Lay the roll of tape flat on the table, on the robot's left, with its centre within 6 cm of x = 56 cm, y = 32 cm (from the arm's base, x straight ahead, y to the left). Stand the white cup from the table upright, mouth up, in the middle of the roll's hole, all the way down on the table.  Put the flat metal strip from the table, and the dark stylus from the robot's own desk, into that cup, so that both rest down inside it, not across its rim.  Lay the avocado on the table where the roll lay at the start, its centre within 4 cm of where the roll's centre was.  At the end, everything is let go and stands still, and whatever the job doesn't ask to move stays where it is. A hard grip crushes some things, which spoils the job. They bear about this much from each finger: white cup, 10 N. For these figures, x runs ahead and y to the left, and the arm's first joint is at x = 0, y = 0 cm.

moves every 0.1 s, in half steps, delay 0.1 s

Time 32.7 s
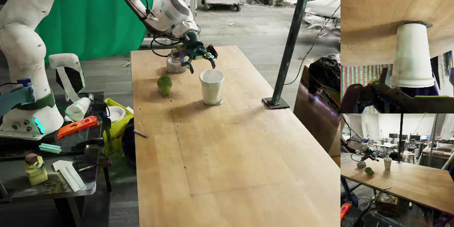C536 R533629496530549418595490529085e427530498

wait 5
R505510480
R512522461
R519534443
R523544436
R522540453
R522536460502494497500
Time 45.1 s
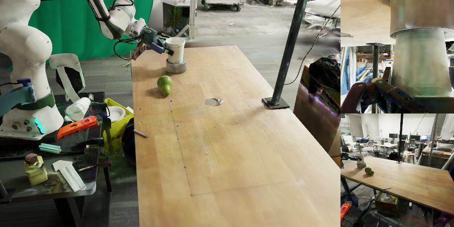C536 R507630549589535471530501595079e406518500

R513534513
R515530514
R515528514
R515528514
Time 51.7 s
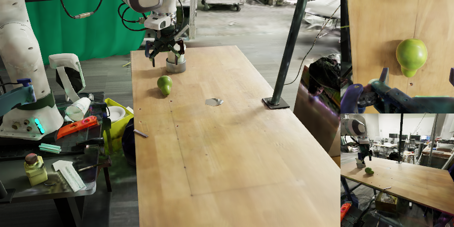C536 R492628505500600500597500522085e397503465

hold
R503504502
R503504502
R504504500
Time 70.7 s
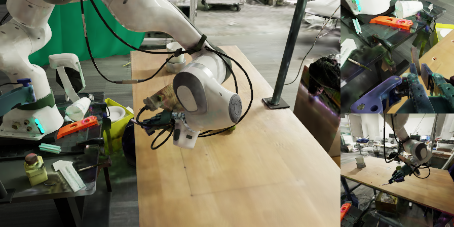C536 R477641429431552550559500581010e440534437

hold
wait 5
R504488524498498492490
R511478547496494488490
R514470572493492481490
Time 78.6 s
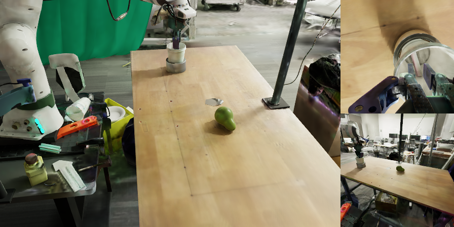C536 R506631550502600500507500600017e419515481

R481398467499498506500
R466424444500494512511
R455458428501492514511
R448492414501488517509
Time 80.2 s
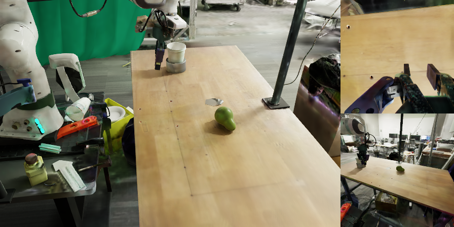C536 R484630505484598492493507600028e400504467

R456520426507486511500
R458520427508486510500
R458520427506486509500
R459520425506486509500
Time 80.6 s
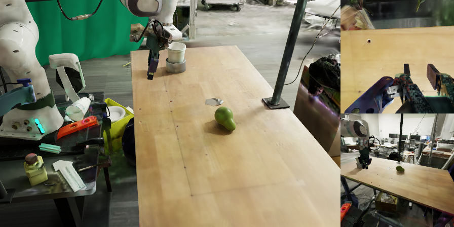C536 R477634492478597491488506599028e397503465

R460520424506486509500
R464520421505486508500
R466520418503486507500
R467520416503484507500
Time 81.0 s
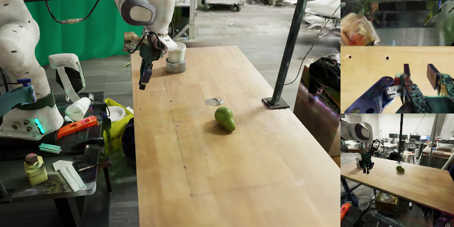C536 R470638481473596491484505599028e395503462

R467520416503484507500
R467520416503484507500
R467520416503484507500
R469522417502484508500
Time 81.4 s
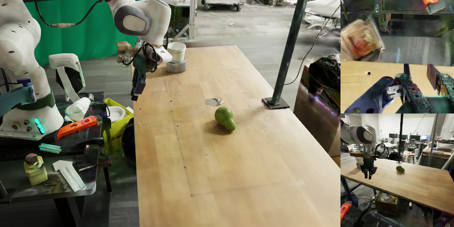C536 R464642468469594489479505598028e394502460

R469522417502484508500
R470524416503484507500
R472528417503484507500
R472530417503486507500
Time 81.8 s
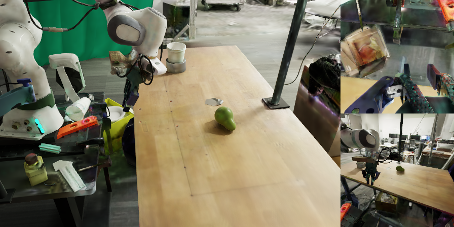C536 R457646455465593486474504596028e394502458

R472534417502486508500
R474536416504486509500
R474540416504486509500
R475544414503486511500
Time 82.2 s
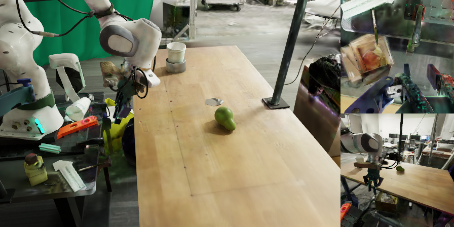C536 R450651441461591484469504595028e395503456

R475546414503486511500
R478548421503486511500
R483544428502486508500
R488540439503488507500
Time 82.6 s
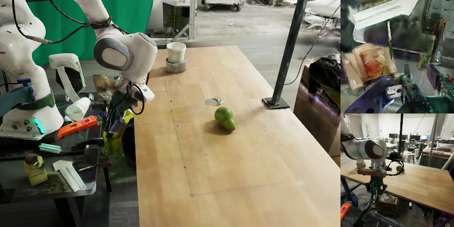C536 R445657431458589481465503594028e400504454

R497528458504490505500
R500524465504492505500
R504520467502492504500
R505518465502492504500
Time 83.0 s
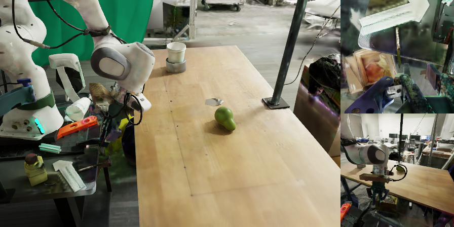C536 R442661426456587480463502593028e404505452

R505518465502492504500
R506518468503492502500
R507516469503494502500
R507516469503494502500
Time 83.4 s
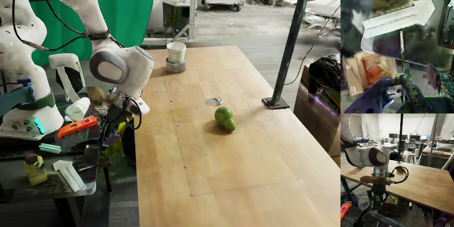C536 R440662423455587479461502592028e406506452

R507516469503494502500
R510514473503494502500
R512510477503494502500
R514508481503494502500
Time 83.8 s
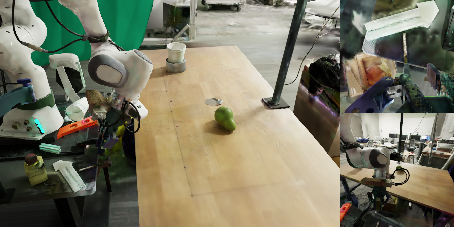C536 R439664421454587479461502592028e407506451

R518506483503494502500
R518506483
R518506483
R517506484
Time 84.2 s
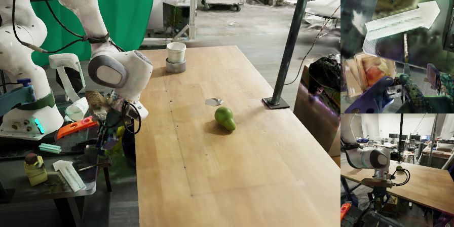C536 R439664421454586479459501591028e408507451

R512504488
R508504495
hold
R501500506
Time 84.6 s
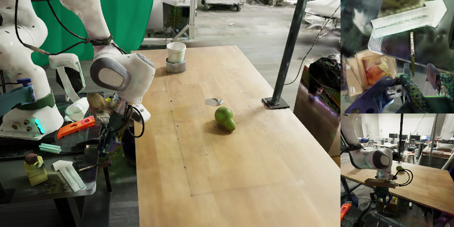C536 R441665418454586479458500591028e410508450

R500498504
R498496503
R496496502
R496496502
R496496502
R498496503
R498496503
R498496503
R488516497
R478536494
R471552489
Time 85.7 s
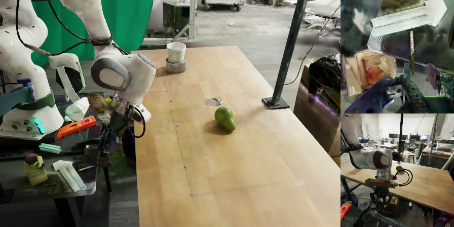C536 R441665419454586479458499591028e411508450

R466566483498498499500
R472560485
R479550489
R488538493
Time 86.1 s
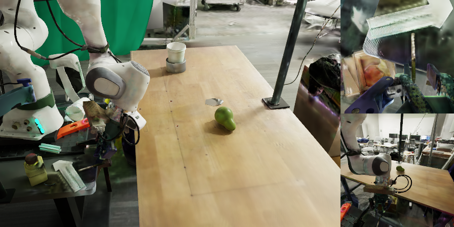C536 R437673417455587479457499590028e415510448

R494528494
R498522492
R499520490
R499518490
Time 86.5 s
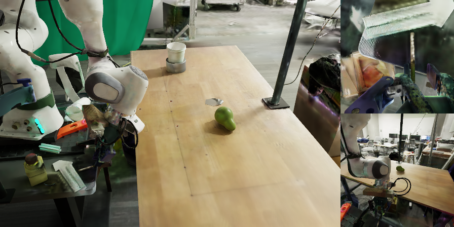C536 R436675418455587480457499590028e418512448

R501516491
R501514491
R502512489
R502512489496502500472
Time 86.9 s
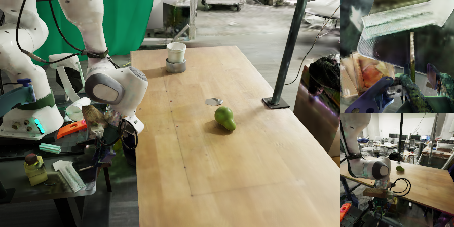C536 R436676418455587480457498590028e419512447

R502512489496502500472
R501510491497500501474
R501508494497500501484
R504504498499500502493
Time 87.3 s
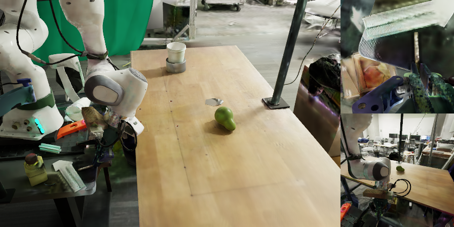C536 R436677417455587479457500590005e420513447

R503504499500500500495
R503486499500500500495
R503470499500500500495
R500442500
R499414502
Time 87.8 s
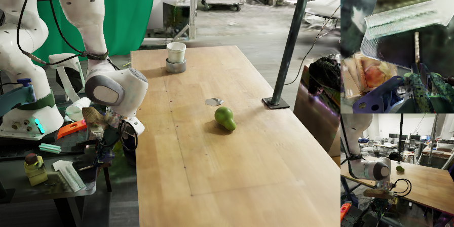C536 R436676416455587479458500591005e419512447

R495418504
R492434509
R483456516
R477472519507498504495
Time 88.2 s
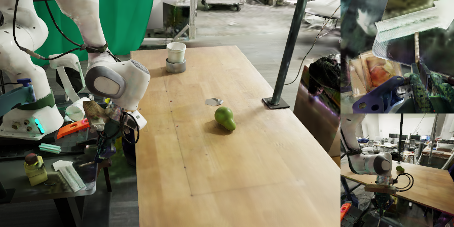C536 R439669414456587477458503591005e413509448

R477478519506498506495
R480478518506498506495
R485480517505498503495
R493482512
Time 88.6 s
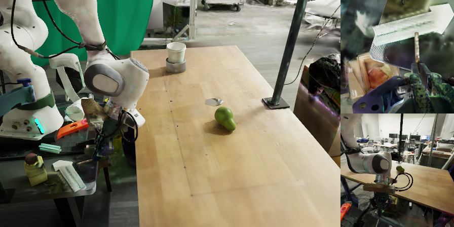C536 R436667416454586478457501590005e410508449

R496488507
R498494503
hold
R501504498
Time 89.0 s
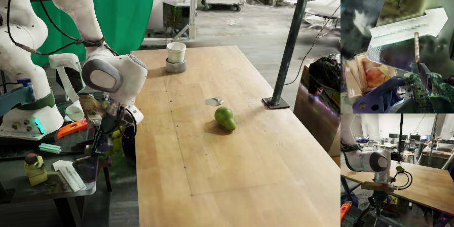C536 R436665417455587478457500590005e407507449

R501506498
R504506498
R504506498
R504506498
R504506498
R504506498
R504504498
R504504498
R507502497
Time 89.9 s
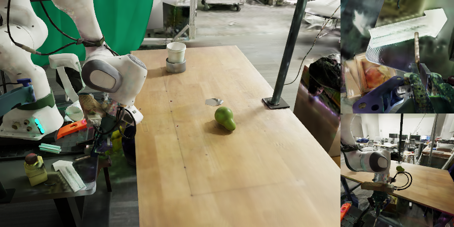C536 R435666417454586479457500590005e407507449

R506502499
R504502498
hold
hold
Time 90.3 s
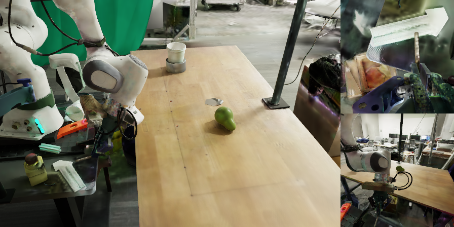C536 R436666417454586478457500590005e408507449

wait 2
R508474517503498495495
R518446535506496490495
R530408558511492486495
R533374577513490482495
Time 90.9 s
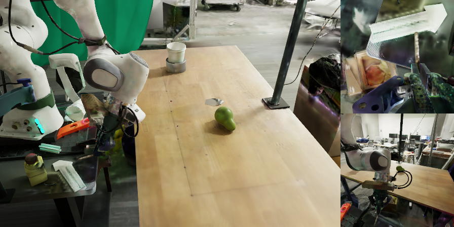C536 R439664419456588479457500590005e405506450

R529358591515488479495
R523356599516486477495
R517372598517486480495
R512388594516486482495
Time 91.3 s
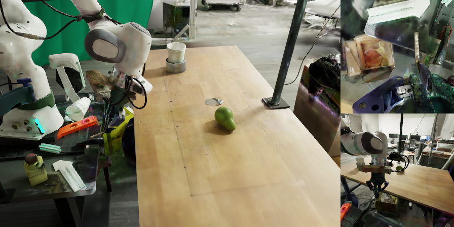C536 R448646430466592484453498588005e386502454

R512410587514486485495
R511424582513488487495
R512436580512488488495
R516440578512488488495
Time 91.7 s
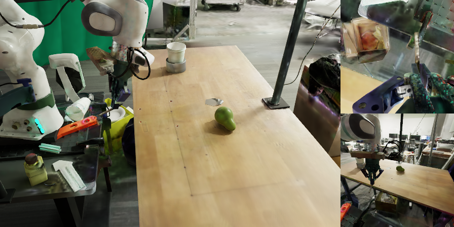C536 R453632445476596489449497586005e369501455

R520444578512490488495
R524444579512490488495
R526446580511490490495
R528450581511490490495
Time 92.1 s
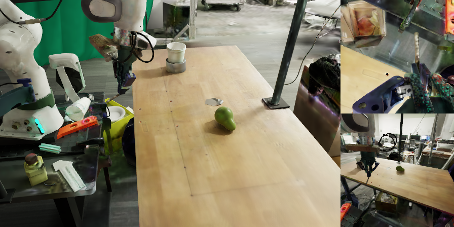C536 R458626455482598493446496584005e364502455

R530456582511490490495
R531460583510490492495
R533464584509492489495
R536470586509492489495
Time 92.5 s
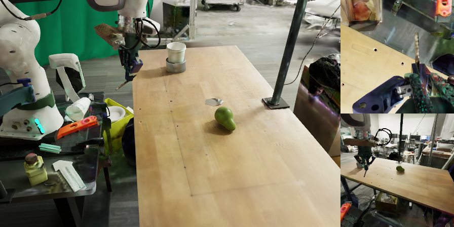C536 R463620467488599498441495581005e363502454

R541474586509494489495
R544480588510494487495
R549484589508496486495
R550486590507496488495
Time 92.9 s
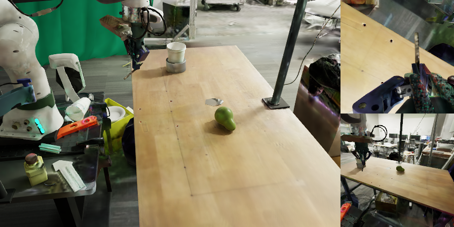C536 R468616480494600502437495578005e364502454

R550486590507496488495
R550486590509496489495
R550486590509496489495
R550486590509496489495
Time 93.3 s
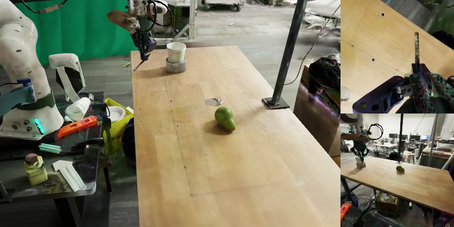C536 R475613493501600507434495575005e368502455

R552486591510496487495
R552486591510496487495
R552486591510496487495
R552486591509496489495
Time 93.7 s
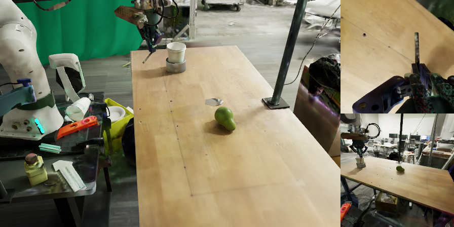C536 R483610508508599513431496572005e374501458

R551488593509496489495
R551488593509496489495
R553490594509496489495
R553490594510496487495
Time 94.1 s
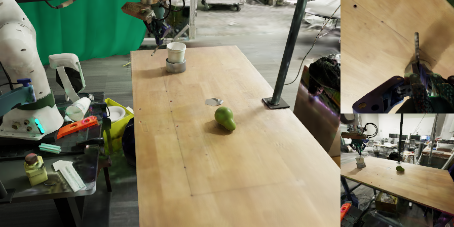C536 R488608519512598517428497570005e380501460

R553490594510498487495
R553490594510498487495
R552492595511496490495
R552492595511496490495
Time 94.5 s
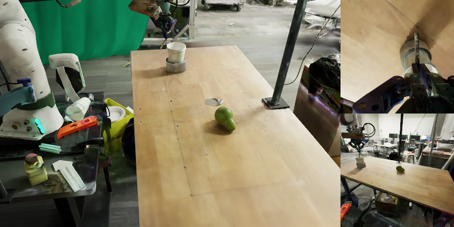C536 R496605534519595523426499567005e387502464

R554494595512496488495
R554496595510496487495
R552514591509496489495
R549530589508496491495
